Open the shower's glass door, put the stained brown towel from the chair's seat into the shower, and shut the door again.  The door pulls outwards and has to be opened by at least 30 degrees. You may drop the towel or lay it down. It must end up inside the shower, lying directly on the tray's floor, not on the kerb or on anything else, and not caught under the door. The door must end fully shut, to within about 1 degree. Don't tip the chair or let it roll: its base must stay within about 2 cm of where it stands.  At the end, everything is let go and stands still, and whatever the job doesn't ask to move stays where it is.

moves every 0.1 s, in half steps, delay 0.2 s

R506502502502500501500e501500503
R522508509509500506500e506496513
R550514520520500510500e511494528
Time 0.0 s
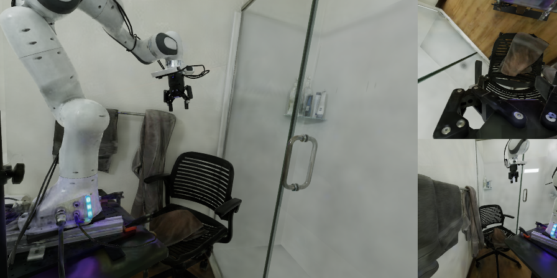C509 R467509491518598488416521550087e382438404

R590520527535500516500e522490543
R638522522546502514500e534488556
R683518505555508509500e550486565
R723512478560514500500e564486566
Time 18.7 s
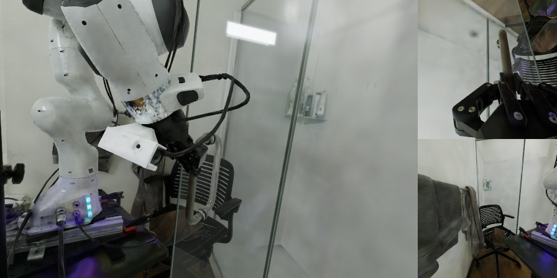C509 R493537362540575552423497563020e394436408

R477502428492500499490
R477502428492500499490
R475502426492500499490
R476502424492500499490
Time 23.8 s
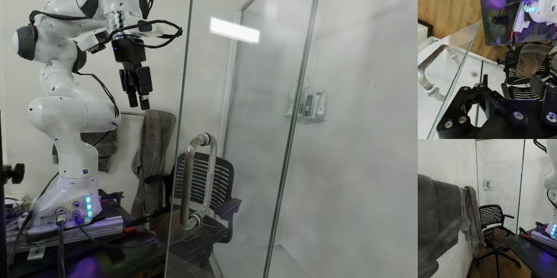C509 R453508395516598515438498579074e350462457

R520524568490524509509
R525524574490524509506
R521522562490522509500
R517520554491520507500
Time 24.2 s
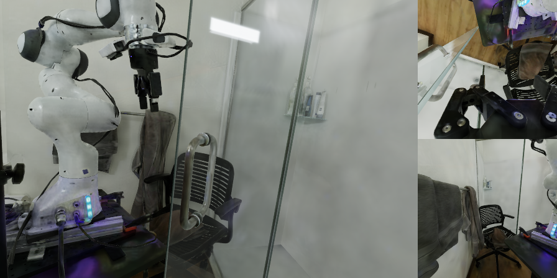C509 R457510406511599510444498583083e350465460

R515518544491520505500
R512514539491518505500
R510510534492516503500
R511508528494516504500
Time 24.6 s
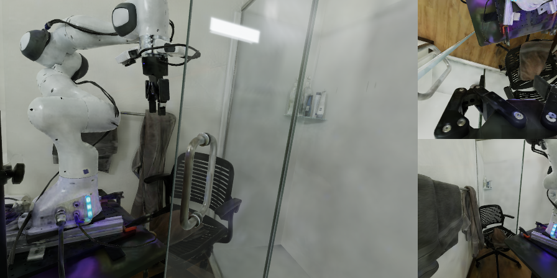C509 R460512414507600507449498586083e350466462

R508504523495514502500
R508502518495514502500
R509500516495512502500
R509500516495512502500
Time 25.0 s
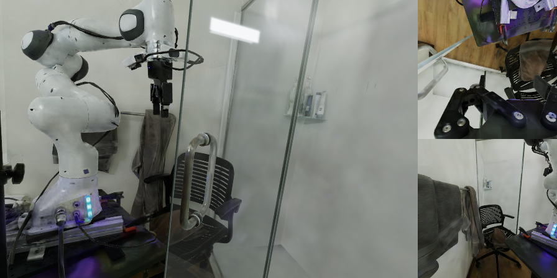C509 R461514418506600505452499588083e350467462

R508502518495512502500
R508502514497512503500
R505500509497510501500
R503500503497510501500
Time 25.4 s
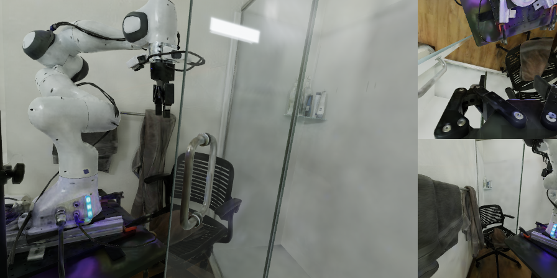C509 R462514421505600503453499588083e350467463

R502498501497510501500
R502500501497508501500
R504498501497508501500e500496496
R511498504499508502500e500486485
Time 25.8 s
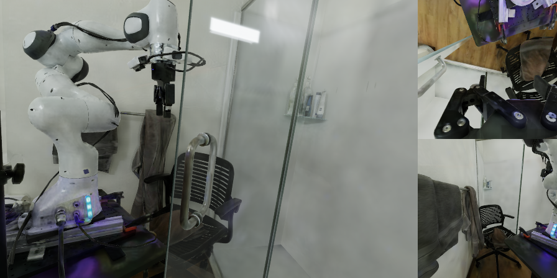C509 R462514421505600503454499589083e350467463

R523498507500506500500e502470467
R538500513502506501500e505452444
R557502518504506500500e512432421
R571506526506506500500e524416400
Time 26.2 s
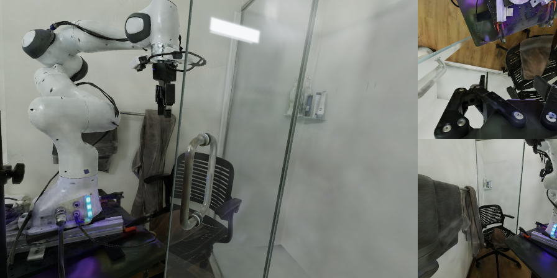C509 R464514424505600503458499591083e350465460

R586510534506506502500e541402381
R598518545507508503500e562392365
R610528560509510506500e588390358
R617544578510512508500e618392359
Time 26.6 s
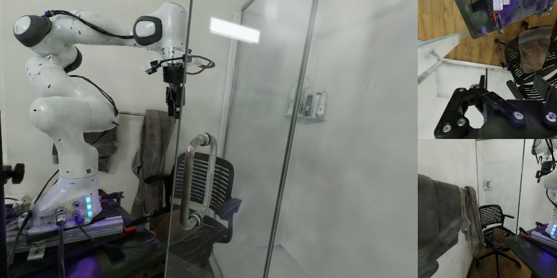C509 R474514430506600506461497592083e353455448

R623562598509514510500e646400368
R624582617508514512500e674412386
R617602639506516513500e697428410
R607624658503518514500e714448442
